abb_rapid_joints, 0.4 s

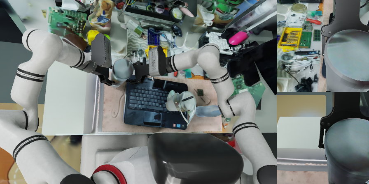R joints 58 106 -99 -72 -108 -83 132, 348 54 160, -3 60 -80, 100 6 0, 45. L joints -34 -91 86 80 98 94 -116, 344 128 159, 3 -61 -79, -100 -6 0, 58. Camera 141 207 855, 19 -26 -95, 1 -96 27
T_ROB_R: MoveAbsJ [57.9,106.2,-99.2,-72.2,-108.3,-83.5,131.7], vmax, fine, tool0;
T_ROB_R: g_MoveTo 45.3;
T_ROB_L: MoveAbsJ [-33.5,-90.5,86.3,79.9,98.3,94.2,-115.7], vmax, fine, tool0;
T_ROB_L: g_MoveTo 57.6;

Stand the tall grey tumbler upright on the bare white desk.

T_ROB_R: MoveAbsJ [62.8,109.8,-99.9,-69.0,-110.3,-80.9,134.5], vmax, fine, tool0;
T_ROB_R: g_MoveTo 39.5;
T_ROB_L: MoveAbsJ [-31.5,-87.1,83.9,76.1,95.7,96.5,-109.8], vmax, fine, tool0;
T_ROB_L: g_MoveTo 51.3;
